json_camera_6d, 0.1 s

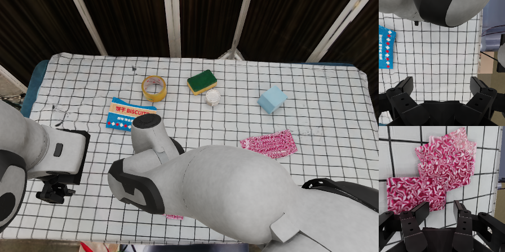R -116 224 793, -4 73 69, -6 68 -73, 40. L -261 103 539, 0 37 93, -6 93 -37, 85. Camera 846, 1 -36 -93
{"right": {"position": [-0.116, 0.224, 0.793], "rotation": [0.997, 0.073, -0.016, -0.061, 0.684, -0.727], "gripper": 0.040}, "left": {"position": [-0.261, 0.103, 0.539], "rotation": [0.998, 0.053, -0.018, -0.056, 0.927, -0.371], "gripper": 0.085}}

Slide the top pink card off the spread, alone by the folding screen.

{"right": {"position": [-0.106, 0.195, 0.805], "rotation": [1.000, 0.027, 0.004, -0.016, 0.685, -0.728], "gripper": 0.040}, "left": {"position": [-0.261, 0.103, 0.539], "rotation": [0.998, 0.053, -0.018, -0.056, 0.927, -0.371], "gripper": 0.085}}
